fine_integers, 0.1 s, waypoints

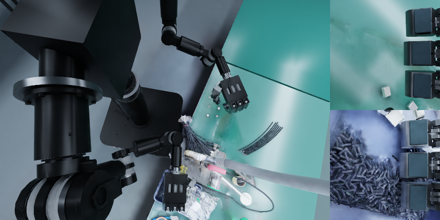R 355 -448 7, -3 8 -100, 51 86 6, 19, tips -112 -69 128, -94 -93 123, -71 -111 122, -48 -129 117. L 523 55 68, 0 13 -99, 92 -38 -5, 23, tips -112 70 128, -96 96 124, -73 116 124, -50 133 116. Base. Camera 254 -320 920, -6 31 -95, 98 19 0
35457,-44770,726,-8140,-29741,-1118,1945,-11151,-6876,12801,-9375,-9251,12269,-7053,-11090,12172,-4798,-12945,11690,52308,5516,6819,-25267,-16820,-1067,2270,-11230,6974,12756,-9555,9593,12384,-7295,11567,12447,-4963,13294,11644,0,0,0

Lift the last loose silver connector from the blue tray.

35454,-44736,621,-8140,-29741,-1118,1884,-11152,-6859,12815,-9387,-9252,12199,-7058,-11086,12120,-4748,-12872,11658,52347,5489,6861,-25247,-16653,-1085,2212,-11265,6975,12750,-9520,9548,12364,-7274,11539,12436,-4938,13256,11629,-1,-1,4
